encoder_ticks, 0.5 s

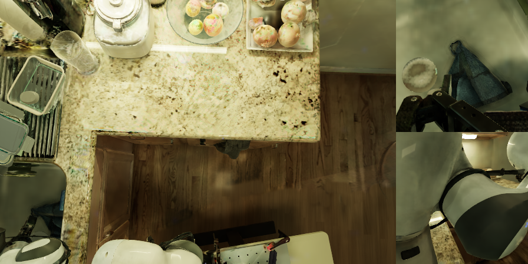R joints 35 65 53 -65 -72 133 -138, 376 792 42, 29 40 -87, 80 -60 0, 87. Camera 511 139 1044, 11 -3 -99, -16 -99 1
2447,2793,2656,1314,1233,3561,481,87

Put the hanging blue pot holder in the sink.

2433,2769,2648,1272,1231,3578,500,87
